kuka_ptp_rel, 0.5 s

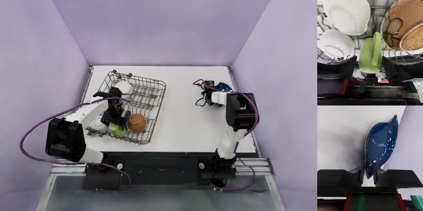R joints 2 113 62 -4 31 -32, 424 -390 29, 52 -48 -71, 22 -73 65, 27. L joints -14 87 57 -60 -1 1, 212 259 80, 2 2 -100, -25 -97 -2, 91. Camera -111 12 857, 51 0 -86, 0 -100 0

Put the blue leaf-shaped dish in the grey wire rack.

R: PTP_REL {A1 -0.32, A2 0.68, A3 0.02, A4 0.93, A5 -0.35, A6 -0.25}
R: GRIP(0.0)
L: PTP_REL {A1 -0.11, A2 -1.94, A3 6.42, A4 -8.50, A5 0.01, A6 -0.11}
L: GRIP(91.8)
